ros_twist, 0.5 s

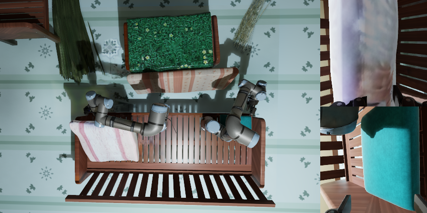R 121 -567 179, -81 9 -58, 58 -7 -81, 87. L 48 710 372, -71 -1 -70, 70 -2 -71, 39. Camera 219 167 1898, -2 4 -100, 0 -100 -4

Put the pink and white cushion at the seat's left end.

right_twist: {linear: {x: -0.005, y: -0.007, z: 0.020}, angular: {x: -0.01, y: -0.04, z: -0.03}}
right_gripper: {position: 0.088}
left_twist: {linear: {x: 0.040, y: 0.000, z: -0.041}, angular: {x: 0.00, y: 0.07, z: -0.01}}
left_gripper: {position: 0.004}
